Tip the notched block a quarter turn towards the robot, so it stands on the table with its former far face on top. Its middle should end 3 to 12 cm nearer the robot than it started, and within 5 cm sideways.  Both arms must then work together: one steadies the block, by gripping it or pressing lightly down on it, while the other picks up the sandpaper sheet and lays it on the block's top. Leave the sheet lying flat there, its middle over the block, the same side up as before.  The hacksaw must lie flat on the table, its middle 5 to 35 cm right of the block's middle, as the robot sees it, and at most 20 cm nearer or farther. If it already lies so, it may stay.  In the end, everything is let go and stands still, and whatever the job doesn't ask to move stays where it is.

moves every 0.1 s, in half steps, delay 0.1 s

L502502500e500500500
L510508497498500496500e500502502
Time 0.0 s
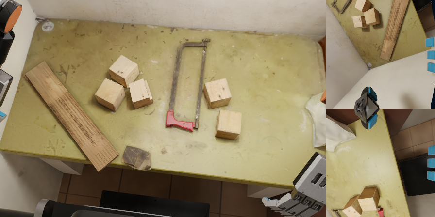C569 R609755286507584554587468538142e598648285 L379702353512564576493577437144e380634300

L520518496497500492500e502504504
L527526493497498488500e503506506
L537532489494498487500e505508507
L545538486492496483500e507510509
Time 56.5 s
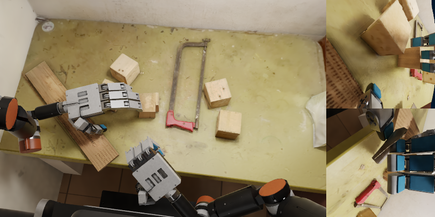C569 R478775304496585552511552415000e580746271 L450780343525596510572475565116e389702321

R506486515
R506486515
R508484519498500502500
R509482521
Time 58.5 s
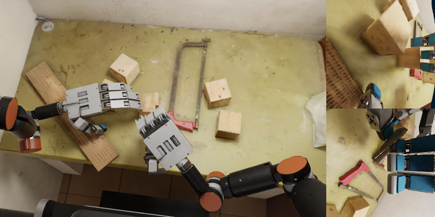C569 R486757324493587548506549413000e590732285 L450780343525596510572475565116e389702321

R509482521500502500500
R506486515
R504492518498500502500e500476514
R507494525e500472516
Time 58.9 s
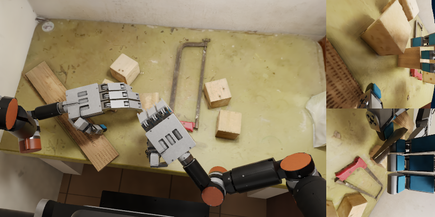C569 R487754328493588548505548412000e592729287 L450780343525596510572475565116e389702321

R507492527500502500500
R507494527498502502500
R505496528
R507494527498502502500
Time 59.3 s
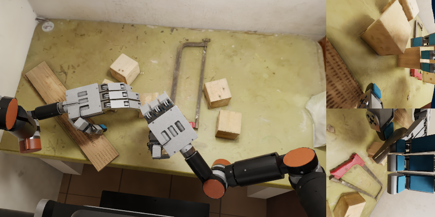C569 R489753333491588546504547412000e593725290 L450780343525596510572475565116e389702321

R504496520e497476512
R504498520e496474513
R505496524500500500500
R505498528
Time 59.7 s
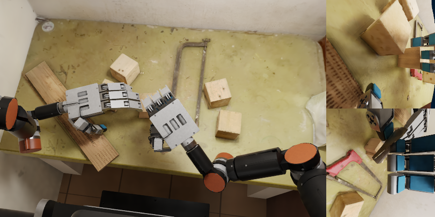C569 R490752338491589546503546411000e593721292 L450780343525596510572475565116e389702321

R506500530498502502500
R508498529
R507498527498500502500e497476510
R505498522e495476509
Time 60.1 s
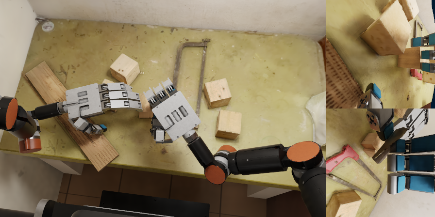C569 R491752344490589544501545410000e593719292 L450780343525596510572475565116e389702321

R503498522500500500500
R505500524498502502500
R505498528
R505498528498500502500
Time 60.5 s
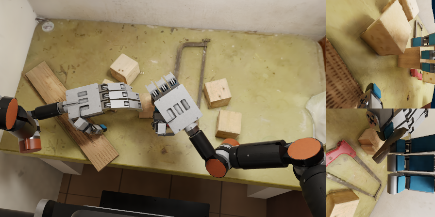C569 R492752349489589543500544410000e593716294 L450780343525596510572475565116e389702321

R505498528
R506498530498502500500e493480507
R505498522e491480507
R496498519
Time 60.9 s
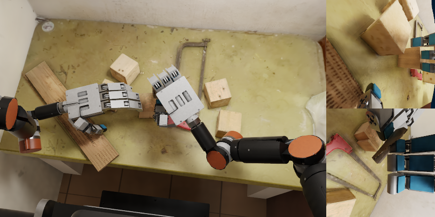C569 R493752354488590542499542409000e593714295 L450780343525596510572475565116e389702321

R491500523
R487500526500500502500
R487502526
R489502524
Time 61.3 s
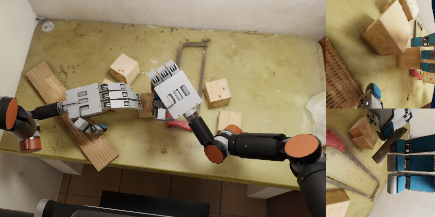C569 R491752360487590542499542409000e589712295 L450780343525596510572475565116e389702321

R489500524
R492500517e480488500
R493512511e480496498
R493522509
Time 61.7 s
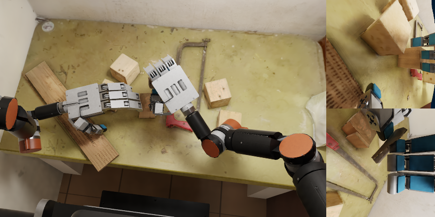C569 R489753364487590542499542409000e585711295 L450780343525596510572475565116e389702321

R491526507
R491526507
R491526507
R493522507
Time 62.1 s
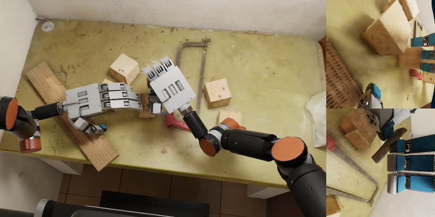C569 R488758366487590542499542409000e581714293 L450780343525596510572475565116e389702321

R494522497498502500500
R495522489
R494520487498500498500
R494518487
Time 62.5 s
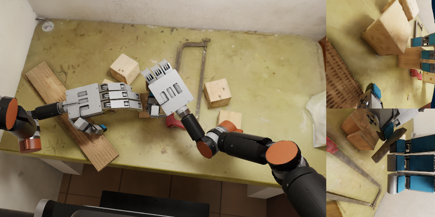C569 R486762365488590541498541409000e578717292 L450780343525596510572475565116e389702321

R495512491
R495512491498500500500
R495512489
R497510488
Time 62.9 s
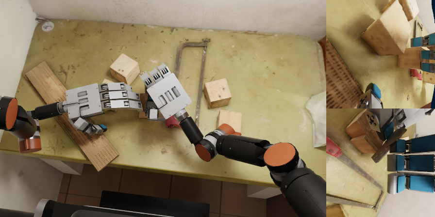C569 R485765363488591540499540409000e578719291 L450780343525596510572475565116e389702321

R497508490498500498500
R497508490
R497508492
R497508492
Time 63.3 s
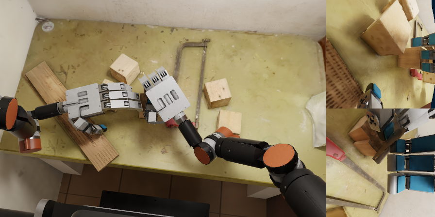C569 R485767361489591539499540408000e577720290 L450780343525596510572475565116e389702321

R497506492
R498504496
R498504496
R497504494
